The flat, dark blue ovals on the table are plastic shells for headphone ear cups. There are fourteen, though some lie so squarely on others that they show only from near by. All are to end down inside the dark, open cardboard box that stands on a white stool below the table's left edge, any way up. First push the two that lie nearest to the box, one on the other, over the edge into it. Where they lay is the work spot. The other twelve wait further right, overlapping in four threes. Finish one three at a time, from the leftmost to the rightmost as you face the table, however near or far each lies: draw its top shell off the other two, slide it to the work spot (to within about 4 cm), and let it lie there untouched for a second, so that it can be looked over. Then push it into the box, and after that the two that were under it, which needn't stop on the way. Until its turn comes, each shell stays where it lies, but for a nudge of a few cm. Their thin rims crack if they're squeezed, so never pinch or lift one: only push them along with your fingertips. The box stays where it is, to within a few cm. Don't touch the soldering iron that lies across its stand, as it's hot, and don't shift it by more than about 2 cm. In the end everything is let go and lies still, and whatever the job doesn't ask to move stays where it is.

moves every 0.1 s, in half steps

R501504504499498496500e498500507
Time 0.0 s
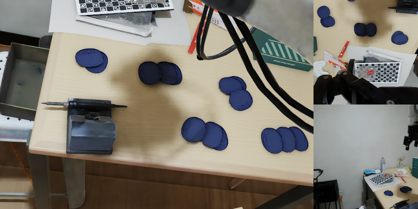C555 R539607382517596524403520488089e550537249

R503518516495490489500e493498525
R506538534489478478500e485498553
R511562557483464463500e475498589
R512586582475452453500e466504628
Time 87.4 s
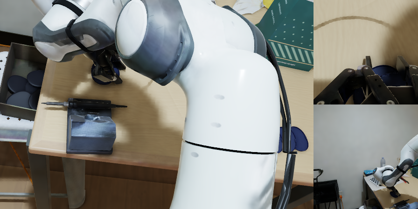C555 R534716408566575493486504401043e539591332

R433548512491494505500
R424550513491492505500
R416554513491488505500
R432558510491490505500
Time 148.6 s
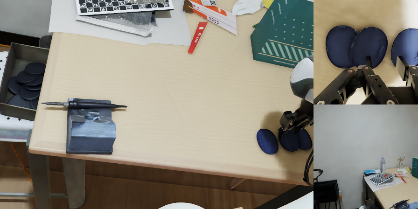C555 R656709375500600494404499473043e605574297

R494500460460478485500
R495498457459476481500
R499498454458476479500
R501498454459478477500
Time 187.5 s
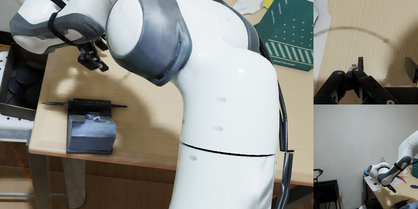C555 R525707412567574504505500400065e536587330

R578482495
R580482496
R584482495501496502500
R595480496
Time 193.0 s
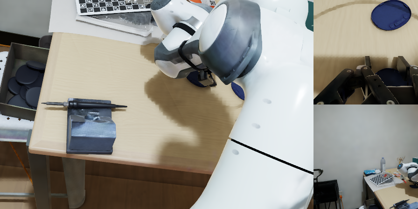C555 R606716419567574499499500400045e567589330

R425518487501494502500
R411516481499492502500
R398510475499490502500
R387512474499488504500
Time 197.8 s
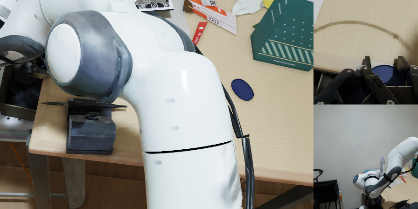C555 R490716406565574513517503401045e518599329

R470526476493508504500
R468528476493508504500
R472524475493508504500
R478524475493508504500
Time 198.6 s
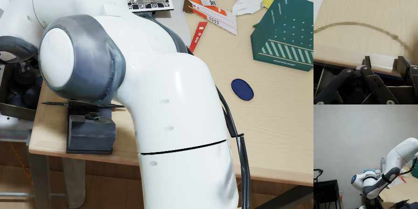C555 R487716406565575513517503401045e516601329

hold
hold
hold
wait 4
R502476499498502501500
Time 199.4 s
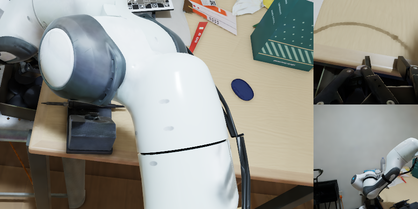C555 R487716406565575514517503402045e516600329

R506452498496504499500
R544432499494508500500
R583414498491512499500
R609428494491512499500
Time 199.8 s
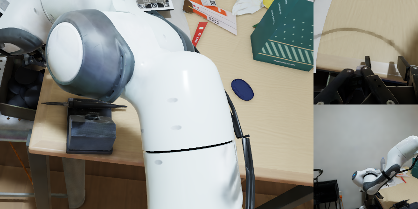C555 R491710409565575512513504401045e519598329

R623446484489510499500
R622466473491508499500
R588480467491504499500
R582486467494502500500
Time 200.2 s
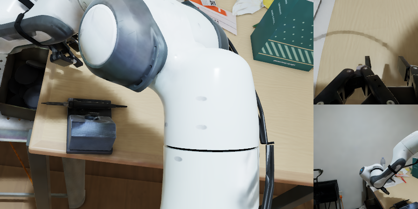C555 R507707410567574507508502400045e528591330

R583484471494502500500
R595482475496504501500
R582480479
R588480481
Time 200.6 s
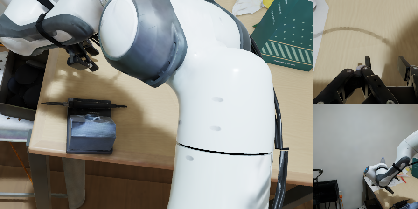C555 R517707409566575504505501400045e534588330

R592480480498502501500
R601480482498502499500
R583480483
R587480484498502499500
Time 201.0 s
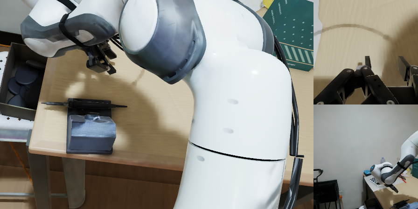C555 R529707409566575501502500400045e540584330

R590480485
R600480486499500498500
R584480487
R586480486498500501500
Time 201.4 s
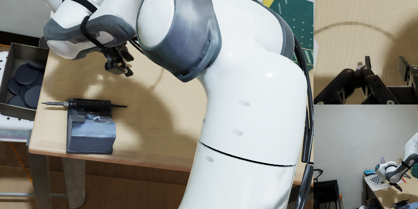C555 R541707409567575500499501400045e545582329

R590478485
R598478487498500501500
R581478486
R585480484498500499500
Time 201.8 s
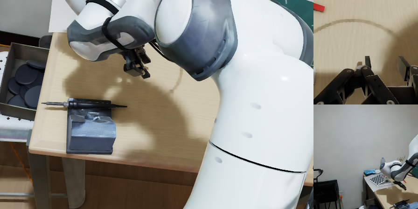C555 R553707409566575498497501400045e550580328

R588480486498500499500
R596480487498502499500
R579480486
R584480487
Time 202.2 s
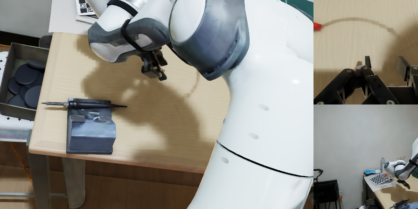C555 R565706410567575496494500400045e554579328

R586480486498500501500
R596480485498502501500
R577480485
R581482486
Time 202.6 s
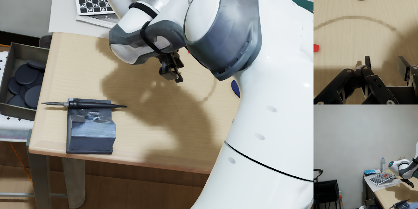C555 R578706410566575494491500400045e559578327

R584482487498500501500
R594480486498502501500
R575480486
R580480488
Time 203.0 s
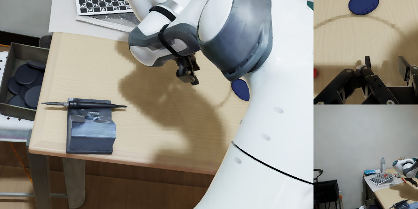C555 R589706409566575493488500401045e563578326

R583482489498500501500
R593482490498502499500
R575482492
R579482497
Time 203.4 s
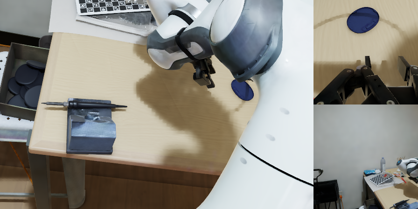C555 R601705408566574491486500401045e567578325

R582484500498500501500
R592486501498502501500
R578488501
R580494503499502502500
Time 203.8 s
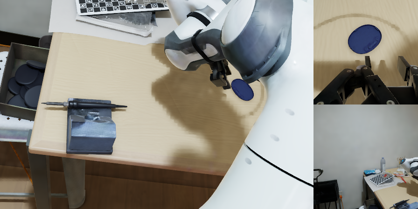C555 R613704408567574489484500401045e571578324

R583500504499502502500
R594504505499504502500
R575504504
R579512505
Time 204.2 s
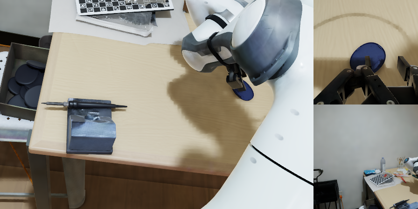C555 R625704408566574488481500402045e575580324

R580520507499502502500
R588524507
R571522508499502502500
R567524507
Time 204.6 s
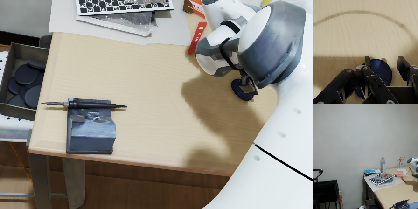C555 R636706408566574486479500402045e579584324

R559524509499502502500
R555522508
R549520508
R536522508
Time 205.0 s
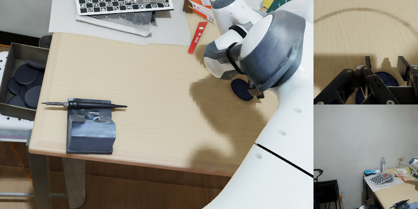C555 R643709408565574485478500403045e582588325

R526524509
R517522507
R513522509
R511520507
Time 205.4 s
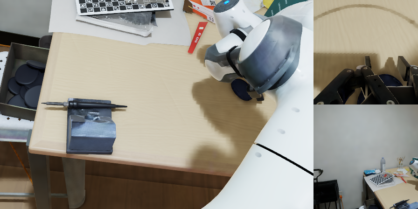C555 R644713409565575485477500403045e583591326

R508518506
R504516507
R504510505
R506504506
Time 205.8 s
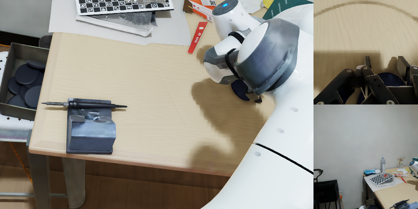C555 R644716409564575485478500403045e583593326

R506500506
R508498506
R506498505
R506498505
R505498503
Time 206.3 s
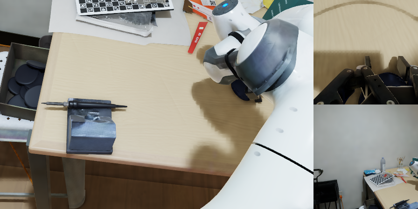C555 R644716410565575485478500402045e583593327

R505498503
hold
hold
hold
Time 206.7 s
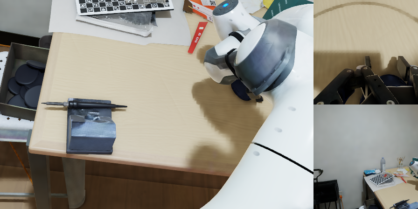C555 R645715410565575486479500402045e583594327

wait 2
R496508499
R493518498
R481520500
R471518502
R457512505500500500500
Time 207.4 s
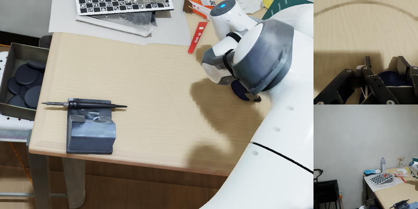C555 R643716411565574486480499402045e582594327

R447516504
R434518501500498500500
R424516496500496500500
R412514493501494502500
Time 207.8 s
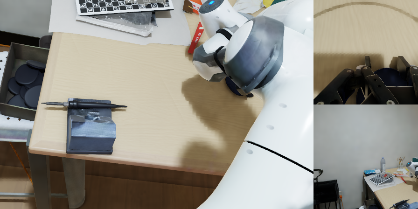C555 R636716414567574489484500401045e579594329

R401512490501492502500
R390514490501490502500
R383518487501488504500
R407512482499492504500e478470496
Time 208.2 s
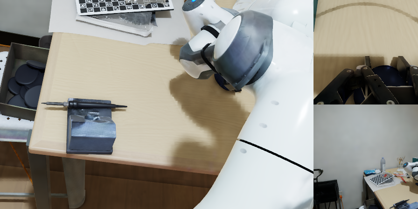C555 R627716417568573492489500401045e574593330

R392508481499490504500e474464496
R367504482499488504500
R389500477499492504500
R398496475501492504500
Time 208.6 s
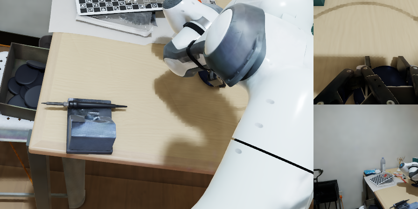C555 R614716419567574496495500400045e571591330

R406498474501492502500
R431502473
R423500475501496502500
R413502476501494502500
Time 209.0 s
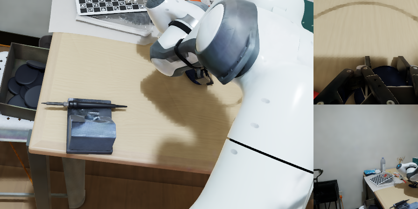C555 R603716420567574500500499400045e566589331

R430502475
R419504474501496502500
R412502472501496502500
R429496472
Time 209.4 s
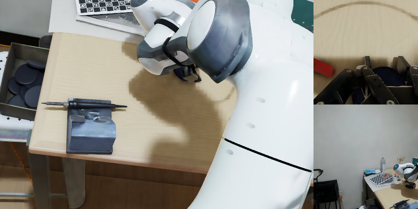C555 R592716421567574503504500400045e563588331

R417494469500496500500
R413496468500496500500
R431492467
R423494467500498500500
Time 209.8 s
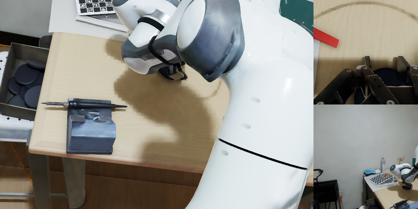C555 R581716421566575506508500400045e559587331

R418492464500498500500
R435490465
R426494464
R420494464499502498500
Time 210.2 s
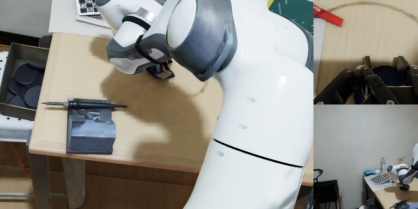C555 R571716420566575508512500401045e555587331

R437488465
R428488463499502498500
R422488463
R441492466
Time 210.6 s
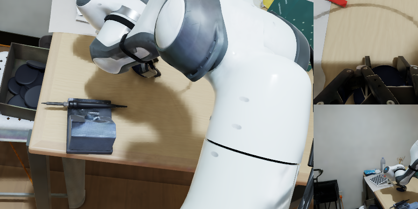C555 R560716419566575510514500401045e551587331

R433496466499504498500
R427498466
R443502469
R432506470499504498500
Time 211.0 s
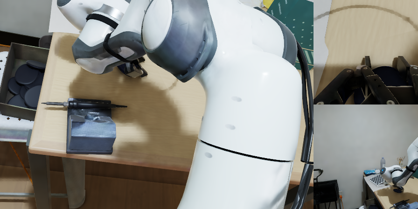C555 R550716418566575511516500401045e547587332

R423510475
R441512476
R429516480498506501500
R421518480498506501500
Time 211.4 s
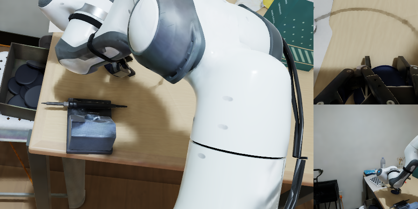C555 R541716417566574512518500402045e542588332

R434520482499506502500
R423526482499508502500
R415530482499508502500
R430528482499508502500
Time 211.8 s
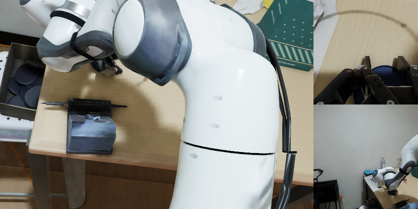C555 R532716417567573513519500402045e538590332

R420530476499508502500
R412530470497508505500
R427532472497510505500
R417532469497510505500
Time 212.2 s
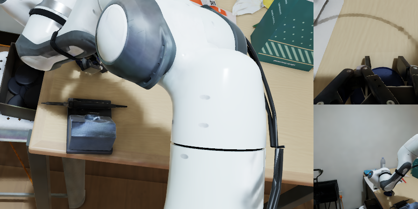C555 R522716416567573514520500402045e533593332

R410532467497510505500
R426534468497510505500
R417532467497512505500e465542502
R397530463497512505500
